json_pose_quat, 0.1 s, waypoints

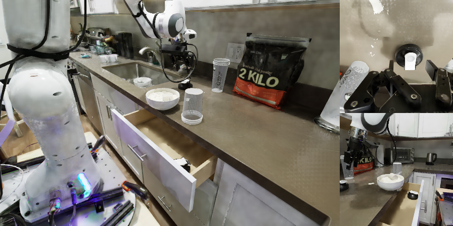R 652 182 133, 30 7 -95, -30 95 -2, 64. Camera -10 -486 380, 56 66 -49, 76 -64 1
{"arm": {"position": [0.652, 0.182, 0.133], "rotation": [0.155, -0.150, 0.976, 0.013], "gripper": 0.064}}

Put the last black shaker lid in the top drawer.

{"arm": {"position": [0.698, 0.209, 0.123], "rotation": [0.172, -0.157, 0.972, 0.010]}}
